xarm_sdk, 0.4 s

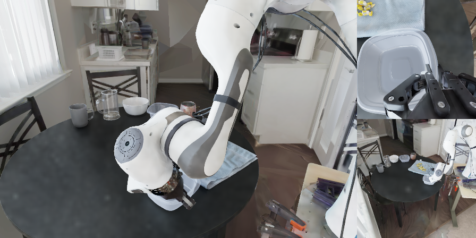R 423 129 49, -4 -58 -81, -96 25 -14, 17. Camera 152 589 550, 50 -76 -41, -83 -55 2
arm.set_servo_cartesian([422.5, 129.2, 48.9, -170.6, -34.5, -110.0])
arm.set_gripper_position(161)

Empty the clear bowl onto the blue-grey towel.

arm.set_servo_cartesian([423.7, 131.3, 44.3, -170.5, -34.3, -109.6])
arm.set_gripper_position(486)
